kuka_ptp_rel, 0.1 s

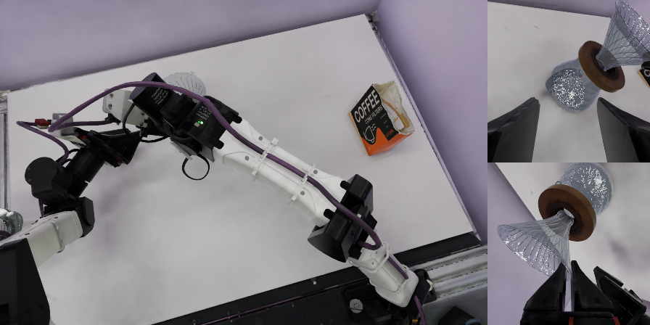R joints 42 139 141 -48 9 -34, 484 70 178, 62 36 -70, -77 41 -48, 4. L joints 0 120 55 61 42 -34, 493 178 123, 74 -67 -5, -52 -62 59, 56. Camera 138 -3 781, 31 -8 -95, -25 -97 0

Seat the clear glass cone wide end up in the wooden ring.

R: PTP_REL {A1 0.00, A2 -0.05, A3 -0.16, A4 0.10, A5 0.01, A6 0.00}
R: GRIP(0.0)
L: GRIP(56.2)
